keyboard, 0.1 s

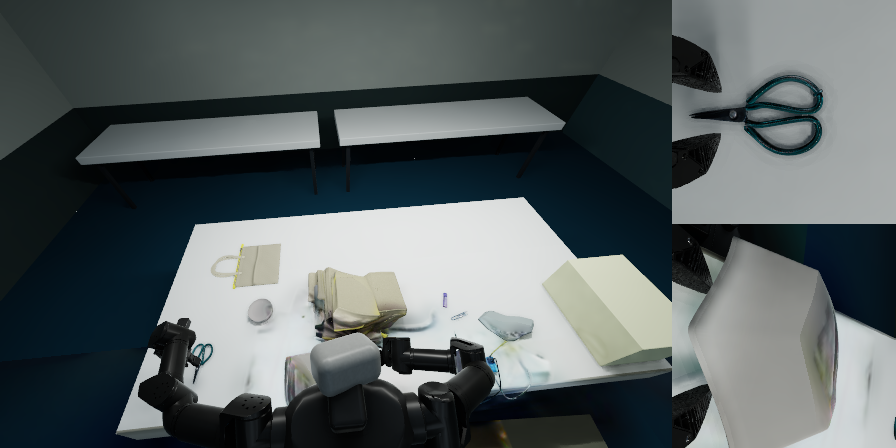R -24 1331 275, -71 67 -19, -25 1 97, 87. L -694 1288 331, 0 100 -5, 100 1 2, 42. Camera 1349, -2 73 68, 100 3 0

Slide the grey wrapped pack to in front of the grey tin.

R> a6 f1 e1
